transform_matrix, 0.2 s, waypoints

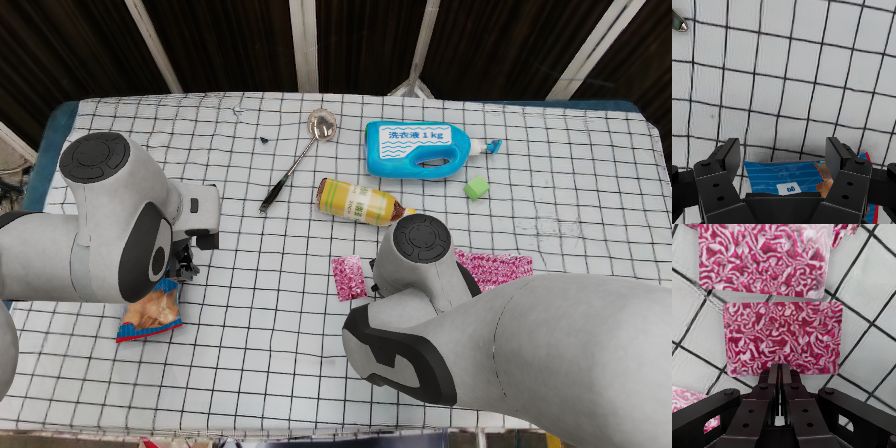R 396 -92 21, -2 0 -100, -84 -54 2, 1. L 435 258 124, 0 0 -100, -99 -15 0, 62. Camera 231 5 841, 35 1 -94, 6 -100 1
right matrix: 0.542 -0.840 -0.022 0.396 -0.840 -0.542 0.000 -0.092 -0.012 0.019 -1.000 0.021; gripper: 0.001
left matrix: 0.145 -0.989 -0.002 0.435 -0.989 -0.145 0.001 0.258 -0.001 0.002 -1.000 0.124; gripper: 0.062

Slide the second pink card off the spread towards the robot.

right matrix: 0.536 -0.844 -0.003 0.352 -0.844 -0.536 0.000 -0.111 -0.001 0.002 -1.000 0.019; gripper: 0.000
left matrix: 0.145 -0.989 0.000 0.435 -0.989 -0.145 0.004 0.258 -0.004 0.000 -1.000 0.124
